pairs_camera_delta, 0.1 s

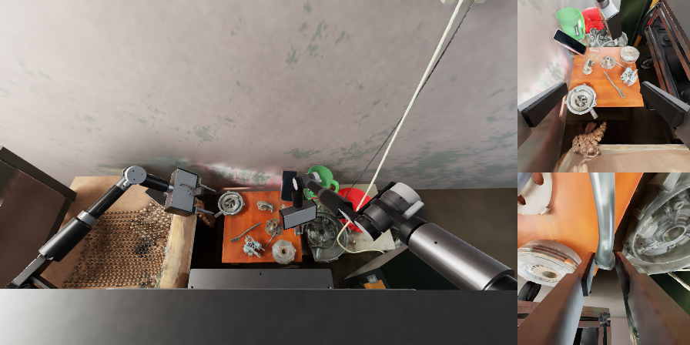R 180 271 1007, 13 79 60, 94 -28 17, 20. L -183 112 856, 72 35 60, 1 86 -52, 82. Base. Camera 1052, -1 -52 -85

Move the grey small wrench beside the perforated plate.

R: position x=+0 y=+0 z=+4 rotation rx=+0.2 ry=+0.0 rz=+0.2 grip=-6 | L: position x=+0 y=+0 z=+0 rotation rx=-0.1 ry=+0.0 rz=+0.0 | base forward=+0 left=+0 turn_left=+0.0
